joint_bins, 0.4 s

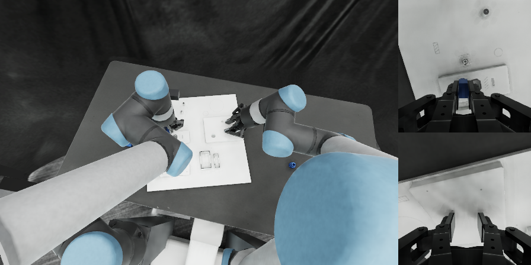R joints -185 -71 126 -142 -60 84, 476 -33 42, 0 50 -87, -100 0 0, 30. L joints -207 -86 134 -139 -90 -32, 410 192 66, 1 0 -100, 8 -100 0, 11. Camera 143 26 758, 37 7 -93, 18 -98 0

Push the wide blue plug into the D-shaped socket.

128 128 128 128 128 128 91 122 128 128 128 128 107 1
